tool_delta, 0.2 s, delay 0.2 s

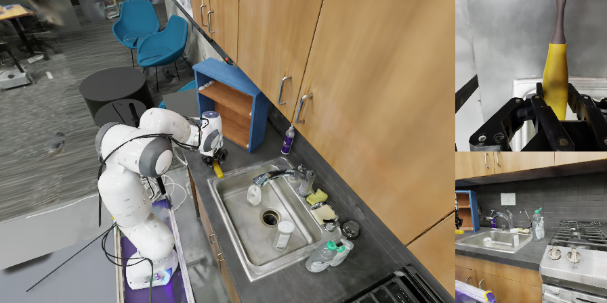R -60 962 798, 3 100 0, 92 -2 40, 32. Camera 1160, 0 73 68, 100 0 0

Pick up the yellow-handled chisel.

R579509504503501502468
